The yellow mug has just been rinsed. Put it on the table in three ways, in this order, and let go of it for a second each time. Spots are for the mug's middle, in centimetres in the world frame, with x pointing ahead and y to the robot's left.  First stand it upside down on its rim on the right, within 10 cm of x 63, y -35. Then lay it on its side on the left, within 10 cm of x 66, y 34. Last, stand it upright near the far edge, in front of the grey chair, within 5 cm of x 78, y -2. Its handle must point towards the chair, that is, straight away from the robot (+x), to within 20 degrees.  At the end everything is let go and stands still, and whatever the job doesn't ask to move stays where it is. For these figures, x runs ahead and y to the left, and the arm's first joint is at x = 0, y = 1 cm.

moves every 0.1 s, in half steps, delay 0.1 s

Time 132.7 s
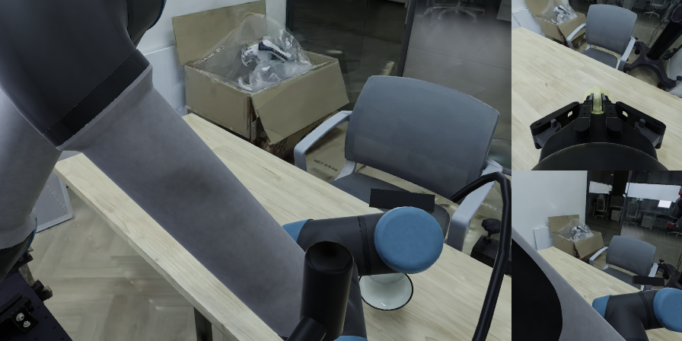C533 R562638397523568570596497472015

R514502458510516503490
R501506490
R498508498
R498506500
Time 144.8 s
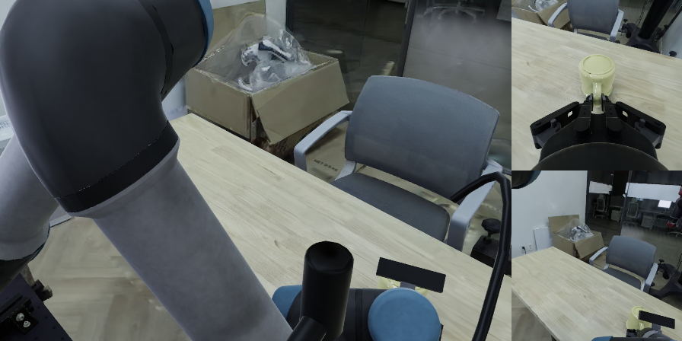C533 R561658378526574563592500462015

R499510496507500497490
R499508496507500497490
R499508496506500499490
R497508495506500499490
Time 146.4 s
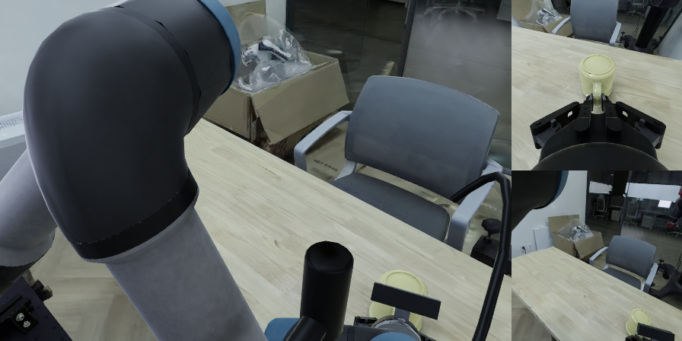C533 R561662376529565570592500462015

hold
hold
hold
R500500498500500500540
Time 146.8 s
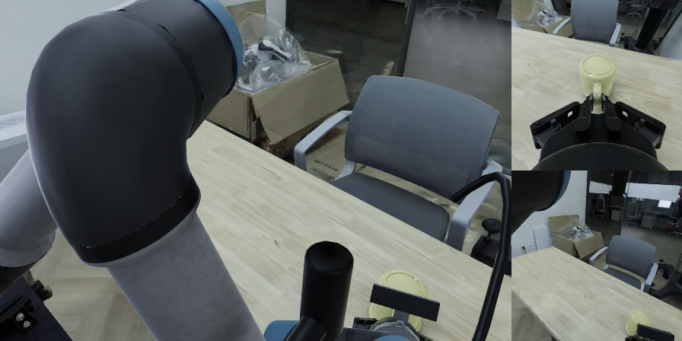C533 R561662376529565571592500462015

R500500498500500500540
R500500500500500500540
R500500500500500500529
R500500500500500500517
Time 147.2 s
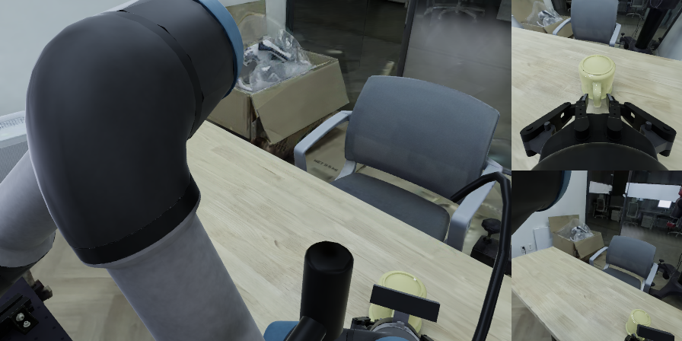C533 R561662376529564571592500462044

R498502500500500500505
hold
hold
hold
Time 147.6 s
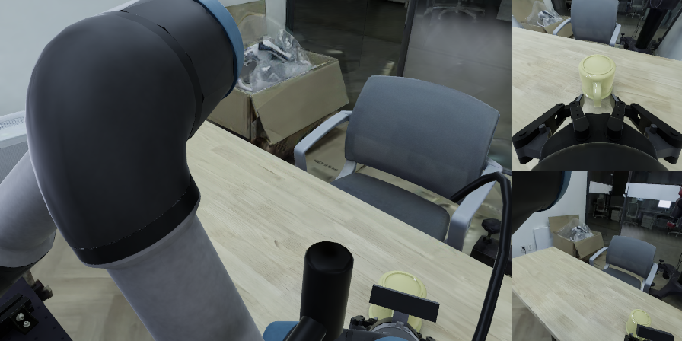C533 R561663376529564571592500462055

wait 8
R500500500500500500460
R500500500500500500460
R500500500500500500460
R500500500500500500461
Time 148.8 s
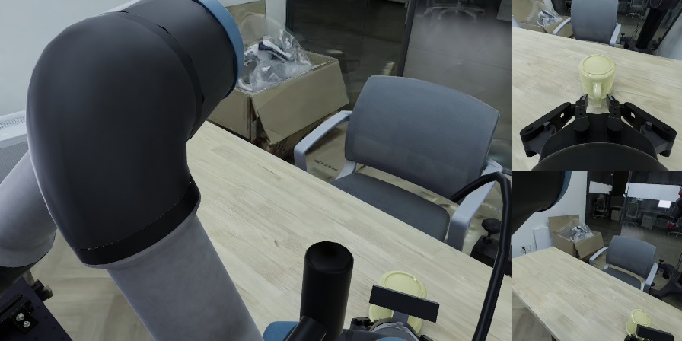C533 R561663376529564571592500462031

R500500500500500500476
R500500500500500500485
R500500500500500500485
R500500500500500500485
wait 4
R500490500496500501490
R500480500493500503490
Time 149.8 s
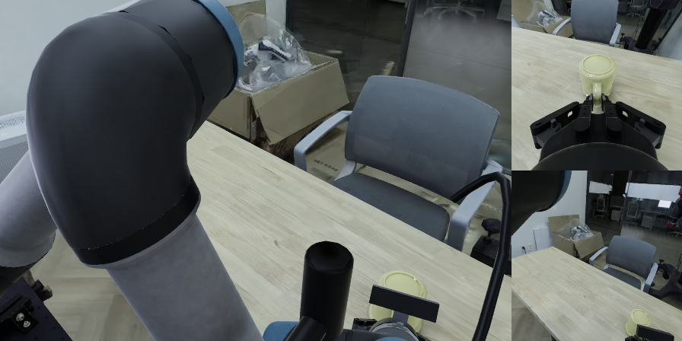C533 R561663376529565571592500462015

R500474500487500506490
R502472500485500506490
R502468500483500506490
R504466501485500506490
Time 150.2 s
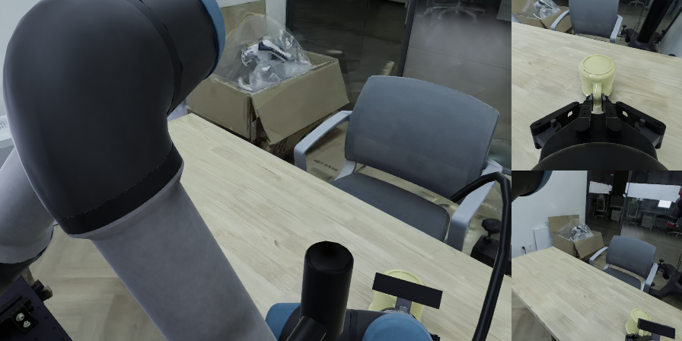C533 R560659376526571565592501462015

R504466501481502507490
R504466501479502507490
R504464503475502506490
R504464503477502509490
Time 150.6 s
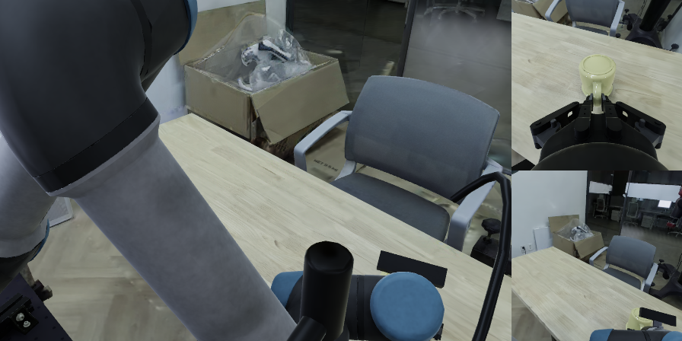C533 R560655375523580556592501461015

R506464503474506510490
R504464501474506510490
R504462501472508510490
R504462501472508510490
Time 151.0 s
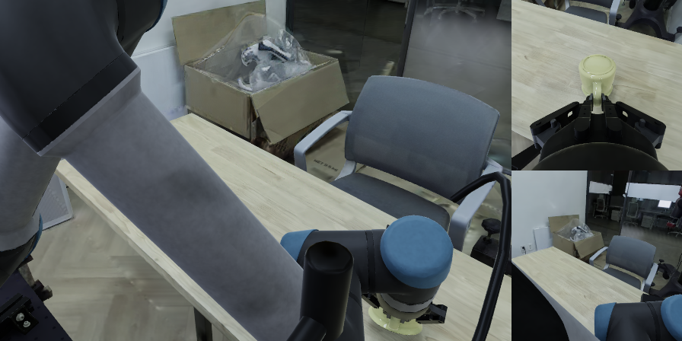C533 R560651375518589541591501458015

R504464501470512514490
R504464501468512513490
R504462501467514515490
R504462501469514516490
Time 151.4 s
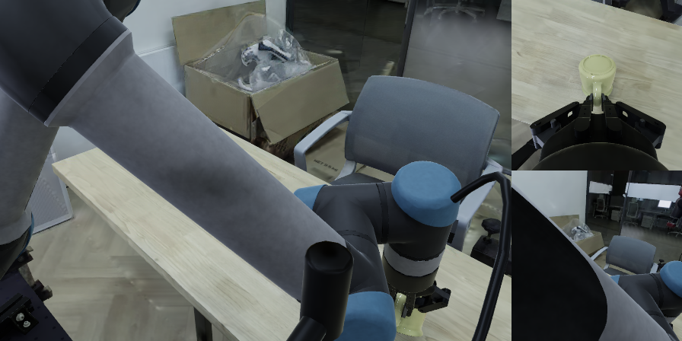C533 R560646374511597522587501451015

R504464501467514517490
R502466500467514519490
R502470502467514521490
R502474502466516523490
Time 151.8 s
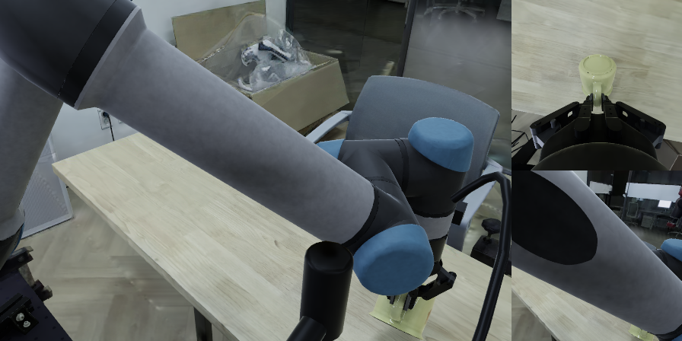C533 R559641374500600500582501443015

R502480502466514523490
R500482500466514523490
R500486500468512526490
R500486502468510528490
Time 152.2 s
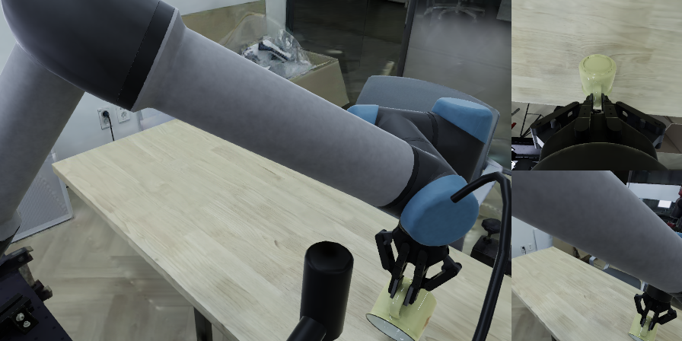C533 R559638373483596480577500436015

R502488502468506528490
R500488502468504528490
R502492502479502517490
R501494504491502507490
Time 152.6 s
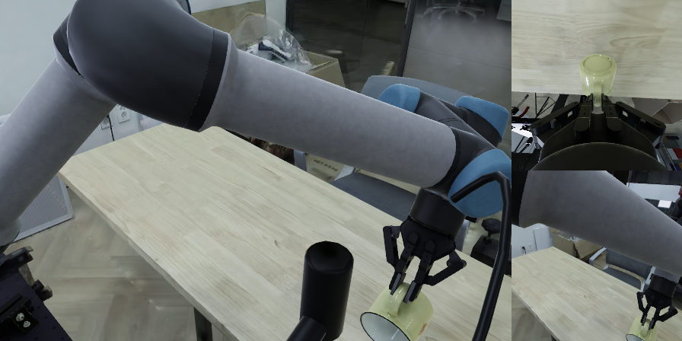C533 R559637373465586463574501433015

R501496504
R502494502
R502496502
R502496502
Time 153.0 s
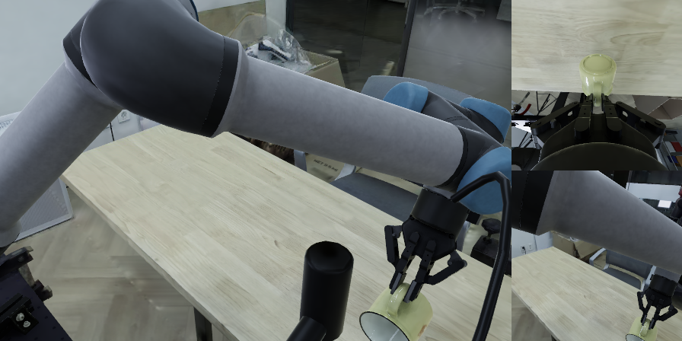C533 R559636373464585461573500432015

R502496502
R502496502
R500496502
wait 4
R499500522
R487502587
R464508679502498502490
R427514768503498507490
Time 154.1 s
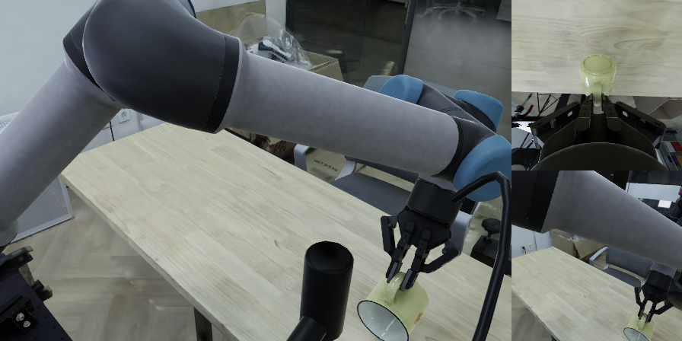C533 R558636382464585461574500432015

R440514693503498507490
R405514723501500506490
R350514769497500508490
R366512737497500508490
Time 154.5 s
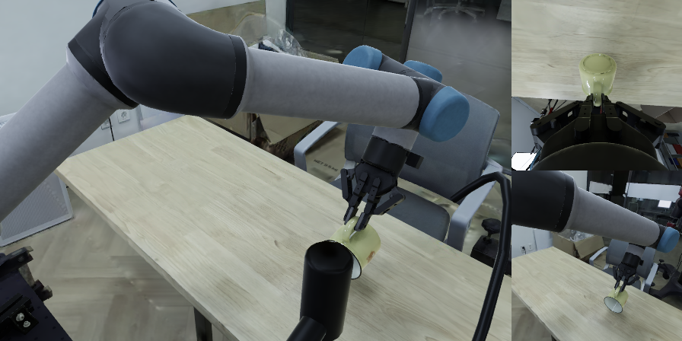C533 R543637424462584462574503433015

R327512730495500509490
R273512738490500511490
R300512707491500509490
R285510671489500508490
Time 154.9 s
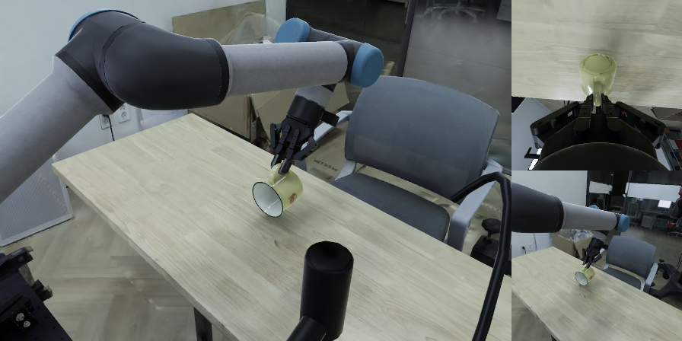C533 R508638471458581458574504433015

R261506655487500508490
R289508633487500506490
R317508593487500504490
R339506567490500503490
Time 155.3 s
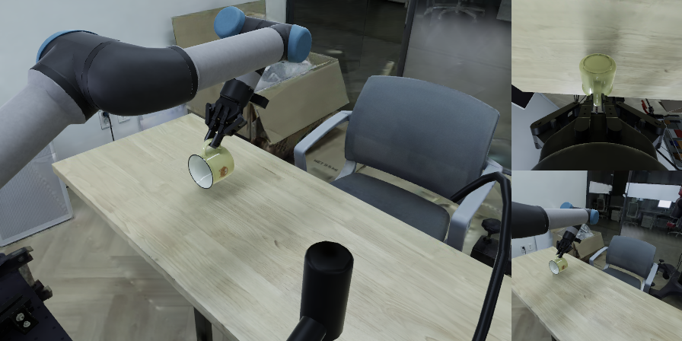C533 R471637496455576453574502433015

R339506565489500504490
R428508524493502503490
R483510506
R498508498
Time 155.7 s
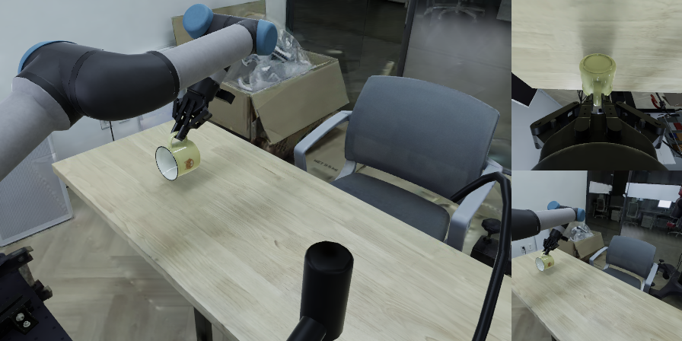C533 R450637505454573449574500433015

R498506500
R498506498
hold
hold
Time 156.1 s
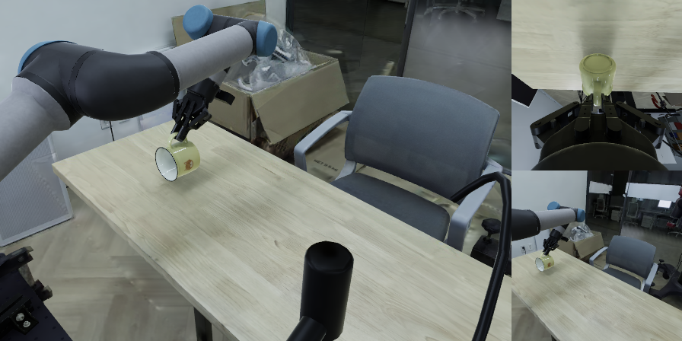C533 R449638505454573449574500432015

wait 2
R500508500
R500512500
R500516500
R500514500
R500512500
R500512500
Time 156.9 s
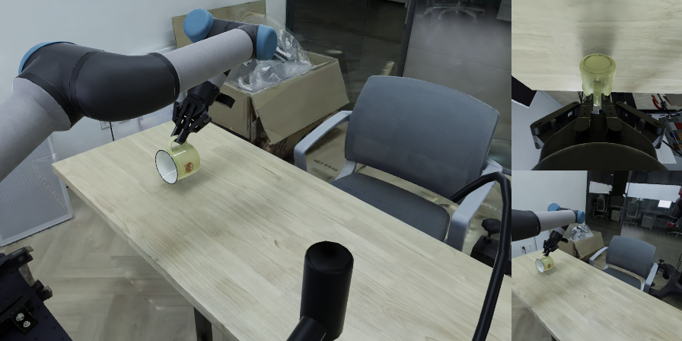C533 R449640505453573449574500432015

R500512500
R500512500
R500510498
R500510498
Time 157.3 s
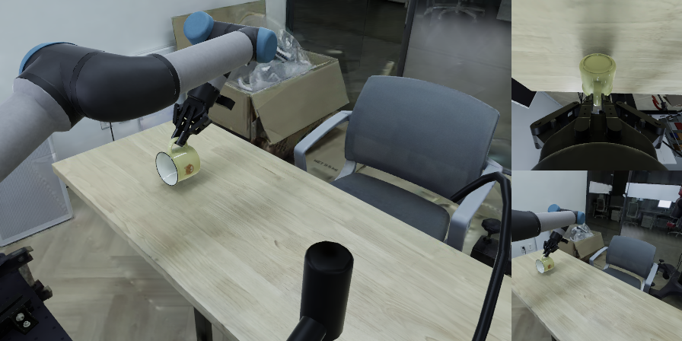C533 R449642505453573449574500432015

R500508498
R502504500
R502504500
R502504500
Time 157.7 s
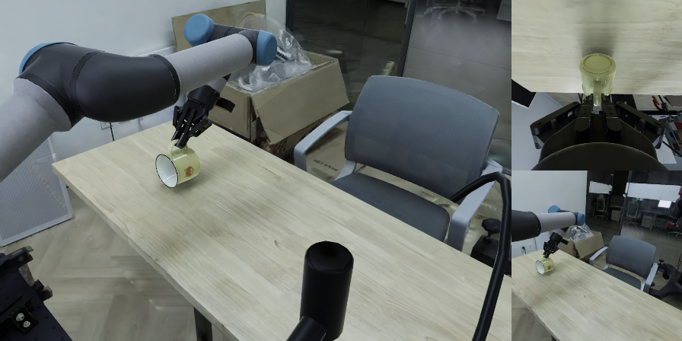C533 R449643505453572449574500432015

R500506500
R500506500
R502506500
R502506500
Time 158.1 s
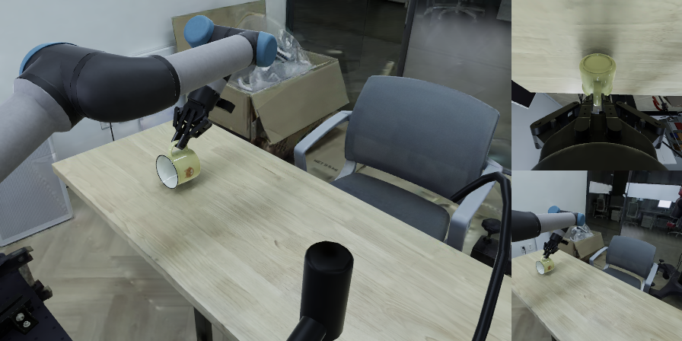C533 R449644505453572449574500432015

R500508500
R500508500
R500506500
hold
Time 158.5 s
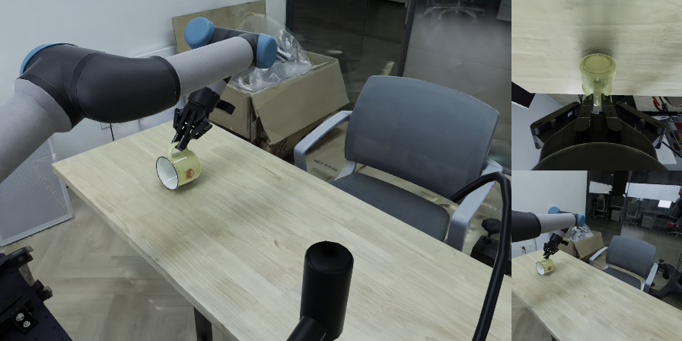C533 R449645505453572449573500432015

hold
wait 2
R500500500500498500540
R500500500500498500540
R500502498512500490540
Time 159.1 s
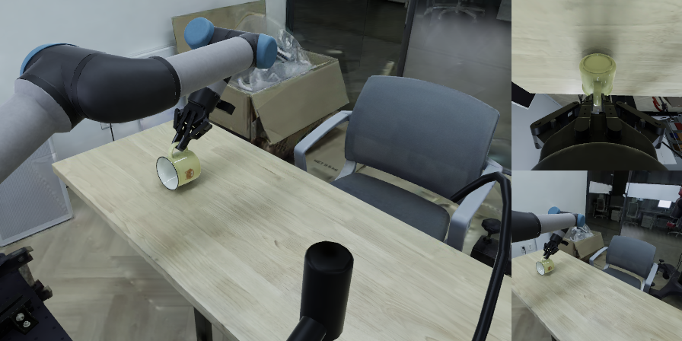C533 R450645505454572449574500432021

R498504498523500479534
R496498497533500470522
R498494502533498468510
R498496500533500468500
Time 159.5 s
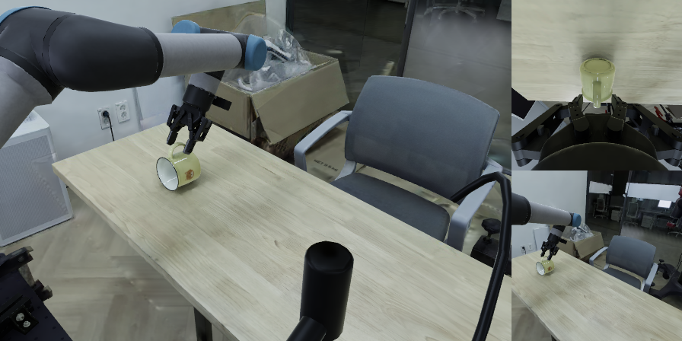C533 R449646505463584460574500432060

R498494500533500468500
R498492500535500471500
R498492500535500471500
R498494500533500470500
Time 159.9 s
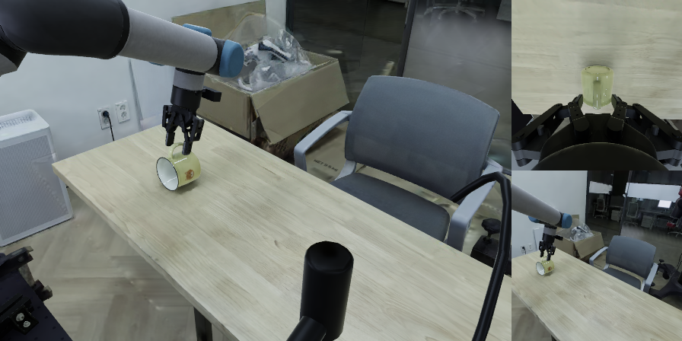C533 R449647504481596479574500432060

R498494500533500468500
R498492500533498468500
R498492498533498468500
R498492500533500468500
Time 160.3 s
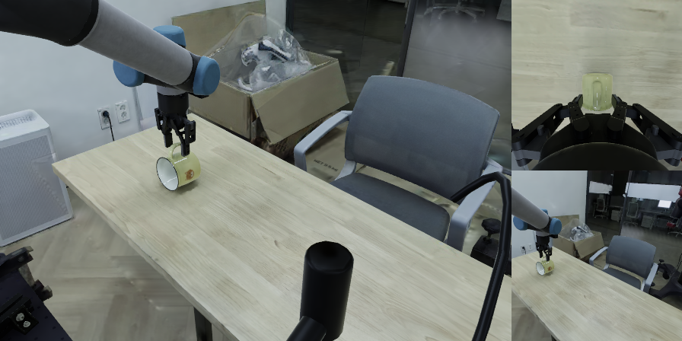C533 R449647504500600500574500432060

R498494500533500470500
R498494500535500471500
R498492498533500470500
R496492497533500468500
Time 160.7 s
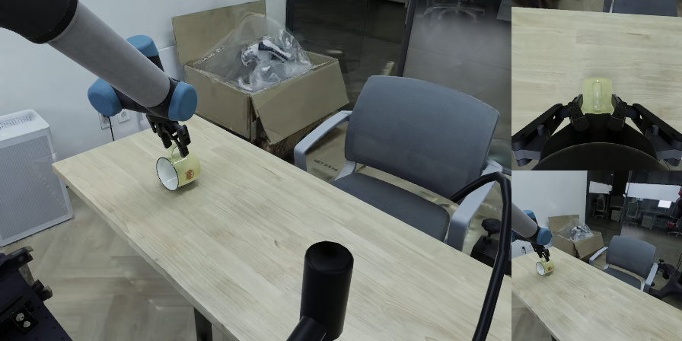C533 R449648504519596521574500432060

R496492499533500468500
R496494499533500468500
R496496497530500472500
R498498498521500481500
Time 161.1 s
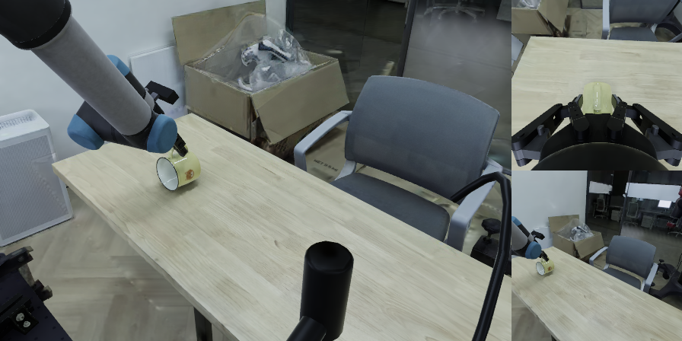C533 R448646504537584540573500432060

R498500498519500483500
R498500498521500479500
R496502497519498481500
R496500497521498479500
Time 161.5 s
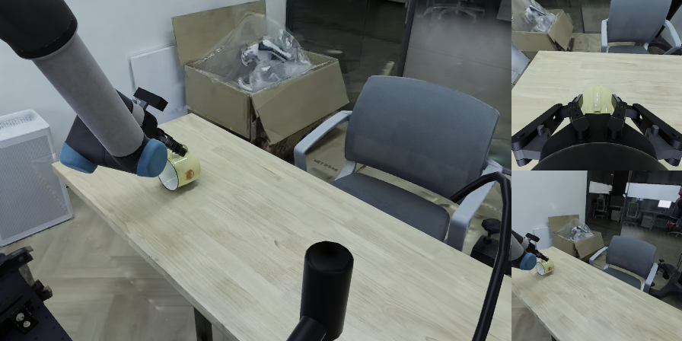C533 R448646504547572551573500432060

R496500497523500479500
R495502495521500481500
R496502497519500481500
R496500497521500479500
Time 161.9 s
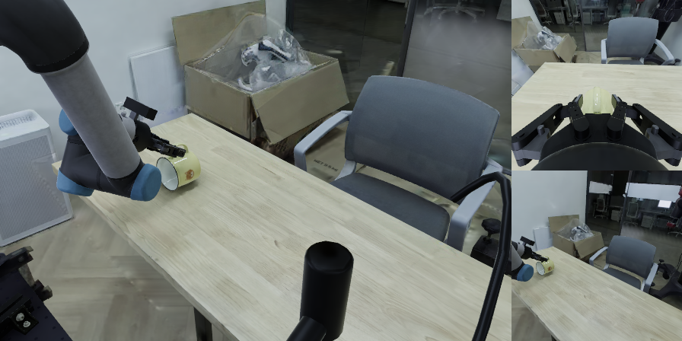C533 R448646503555558560574501432060

R496502497519500481500
R496500497521500481500
R496500497524500477500
R496500497521500481500
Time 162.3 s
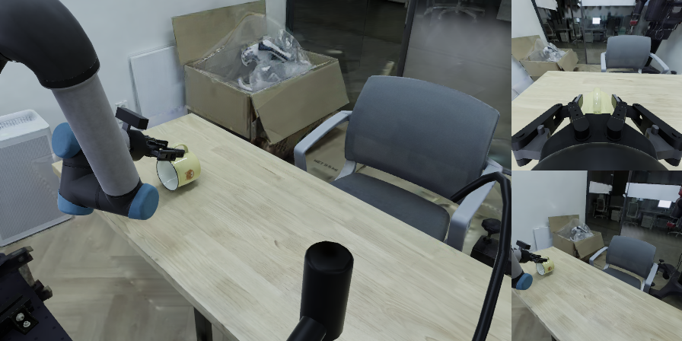C533 R448646503561542567574500432060

R498500500510500489500
hold
hold
hold
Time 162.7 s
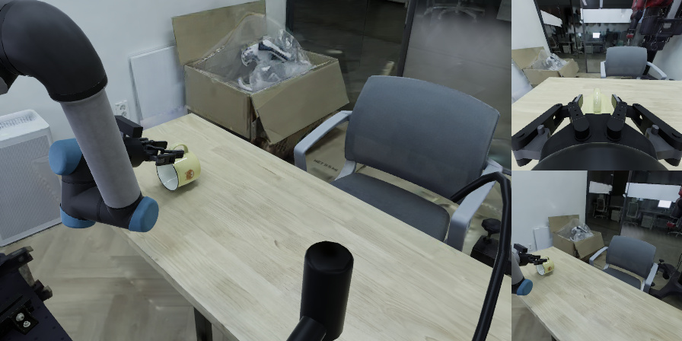C533 R447646503564534569574500432060

hold
R500500500500500500460
R500500500500500500460
R500500500500500500460
R500500500500500500460
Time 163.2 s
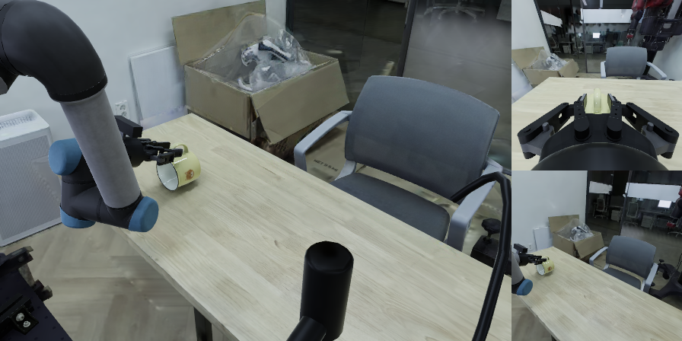C533 R447646503564534569574500432036

R500500500500500500471
R500500500500500500483
R500500500500500500485
R500500500500500500485
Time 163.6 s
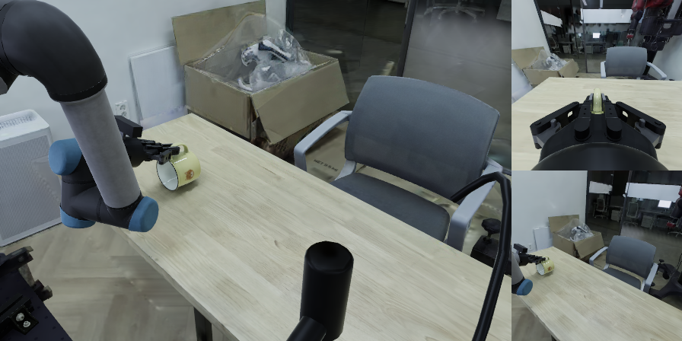C533 R447646503564534569574500432016

R500500500500500500485
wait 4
R500492500
R500484500
R500478500493500505490
R500476500488500510490
R500476500481500519490
R500476498478500523490
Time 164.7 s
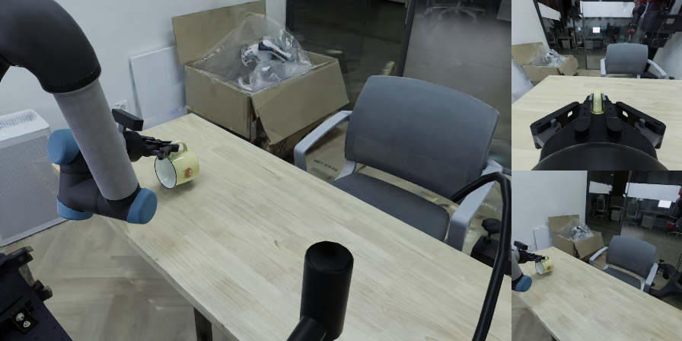C533 R447643503562540567574499432016

R500474498476500523490
R502472498481500519490
R502478500488500510490
R504486501
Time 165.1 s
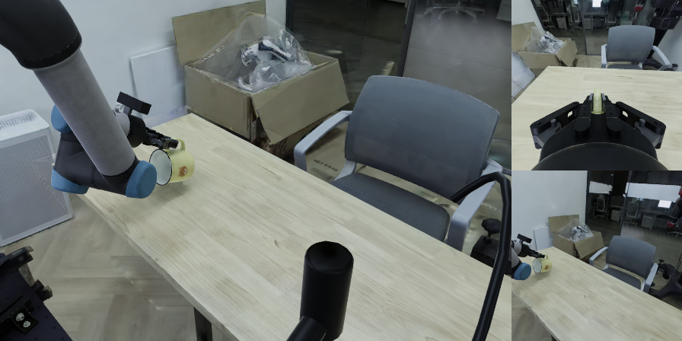C533 R447640502555557561574500433016

R502492500
R502492500
R502492500
R502492500
R502494500
